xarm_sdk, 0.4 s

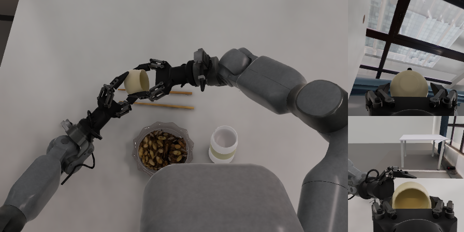R 591 121 208, 3 93 -36, 100 -3 0, 76. L 597 114 212, 69 -68 26, 1 36 93, 89. Camera -45 6 1373, 42 0 -91, -1 -100 0
right.set_servo_cartesian([590.7, 121.0, 208.4, 179.3, -68.8, 88.8])
right.set_gripper_position(726)
left.set_servo_cartesian([597.1, 113.9, 211.9, 74.6, 14.4, 41.3])
left.set_gripper_position(844)

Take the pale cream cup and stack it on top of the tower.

right.set_servo_cartesian([607.7, 89.9, 217.2, 177.4, -65.6, 92.0])
right.set_gripper_position(340)
left.set_servo_cartesian([567.6, 143.5, 200.6, 74.7, 14.4, 41.4])
left.set_gripper_position(850)
